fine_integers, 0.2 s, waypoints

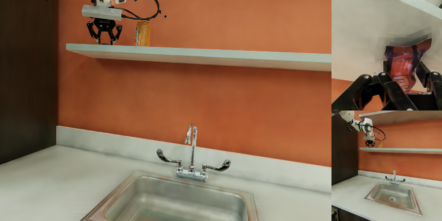R 767 162 521, 49 22 -85, -41 91 0, 42. Camera -79 -378 402, 95 28 -15, 30 -95 7
76710,16238,52117,-5391,25295,1594,4163

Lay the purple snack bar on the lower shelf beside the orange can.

76758,16238,52116,-5430,25269,1594,107
